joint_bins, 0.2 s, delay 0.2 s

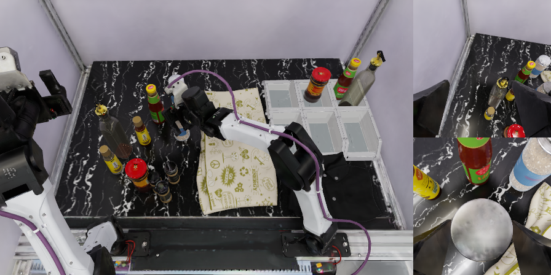R joints 47 121 92 -4 0 0, 398 124 115, 57 62 -54, 74 -68 0, 80. L joints 25 57 100 -55 13 3, 230 380 462, 96 21 -20, 22 -98 1, 86. Camera -177 6 953, 51 2 -86, 0 -100 -2

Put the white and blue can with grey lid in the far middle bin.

128 128 128 129 128 128 208 128 128 128 128 128 128 255
